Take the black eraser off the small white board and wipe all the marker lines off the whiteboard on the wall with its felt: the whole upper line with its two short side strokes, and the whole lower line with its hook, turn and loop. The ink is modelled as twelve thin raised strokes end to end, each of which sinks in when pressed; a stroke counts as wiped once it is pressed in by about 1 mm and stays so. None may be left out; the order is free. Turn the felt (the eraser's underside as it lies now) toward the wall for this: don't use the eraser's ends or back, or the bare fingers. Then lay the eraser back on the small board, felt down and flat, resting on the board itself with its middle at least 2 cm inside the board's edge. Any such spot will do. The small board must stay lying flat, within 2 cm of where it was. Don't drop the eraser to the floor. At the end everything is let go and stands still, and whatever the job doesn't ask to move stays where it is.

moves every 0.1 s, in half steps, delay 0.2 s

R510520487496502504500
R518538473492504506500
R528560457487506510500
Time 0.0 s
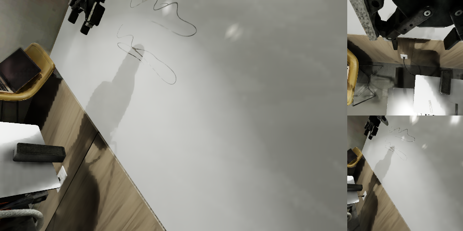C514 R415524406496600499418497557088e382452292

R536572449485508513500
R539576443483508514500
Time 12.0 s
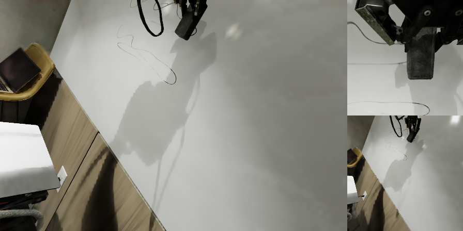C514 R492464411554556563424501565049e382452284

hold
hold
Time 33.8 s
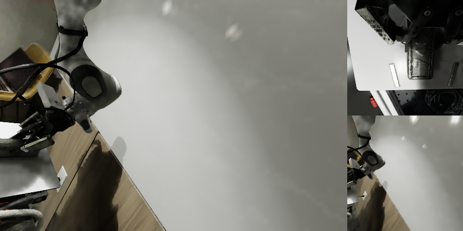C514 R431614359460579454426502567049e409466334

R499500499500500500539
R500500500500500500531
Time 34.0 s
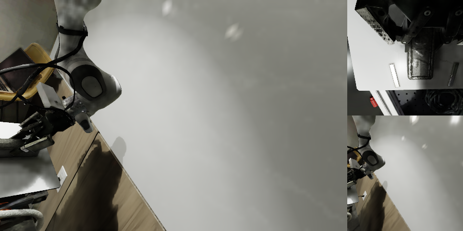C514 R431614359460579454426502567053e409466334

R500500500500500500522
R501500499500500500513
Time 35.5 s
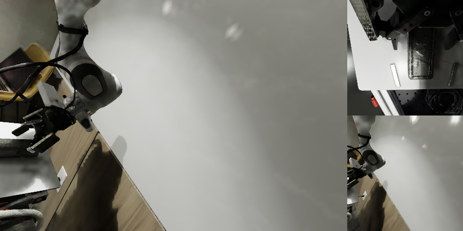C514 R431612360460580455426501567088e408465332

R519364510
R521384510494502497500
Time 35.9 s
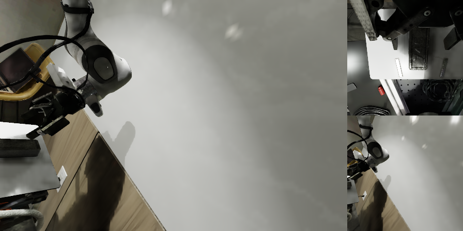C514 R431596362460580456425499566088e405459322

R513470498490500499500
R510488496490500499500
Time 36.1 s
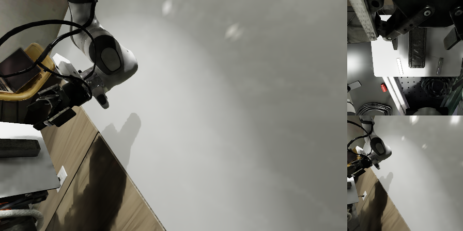C514 R433589364460581457425499567088e404458319

R508494494490500499500
R508494494490500499500
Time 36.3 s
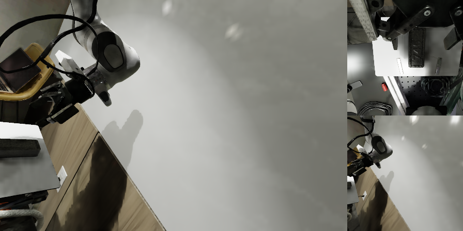C514 R433587364460581457425499567088e404457318

R508494494490500499500
R508496497492500500500
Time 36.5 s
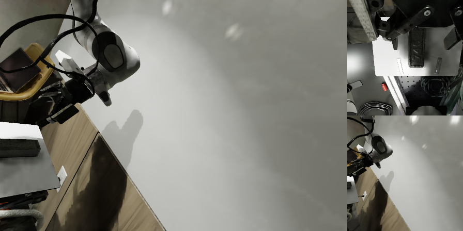C514 R433587364460581457425499567088e404457318

R507498501494500500500
R506502503
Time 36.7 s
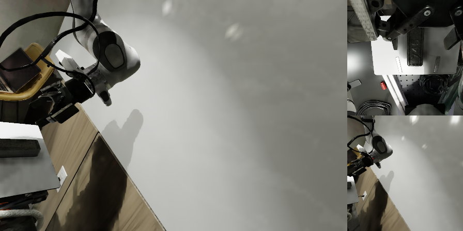C514 R433586363460580455426500567088e404457318

R503504503
R500504503
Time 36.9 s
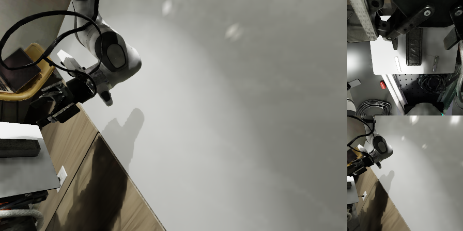C514 R434586363460579454426501567088e404457318

hold
hold
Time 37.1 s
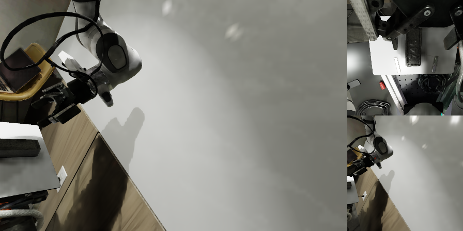C514 R434586363460579454426502567088e405458319

hold
hold
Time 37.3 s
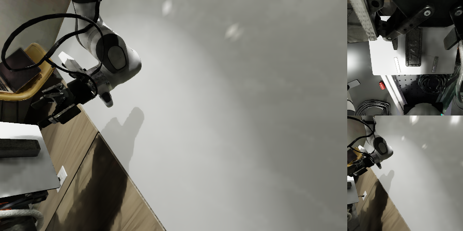C514 R434587363460579453425502567088e405458320

hold
hold
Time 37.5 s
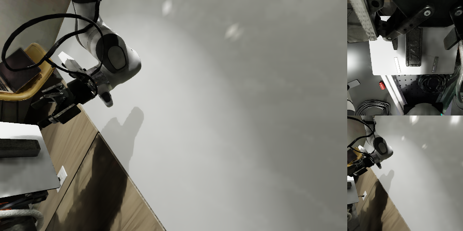C514 R434586363460579453425502567088e405458320

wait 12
R497500497
R497500497
hold
hold
hold
hold
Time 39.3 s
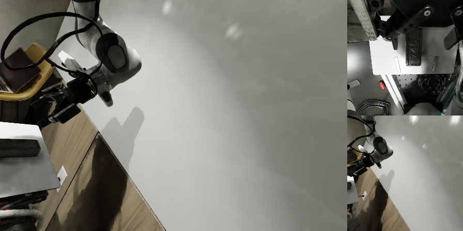C514 R434586363460579453425502567088e404458319

done
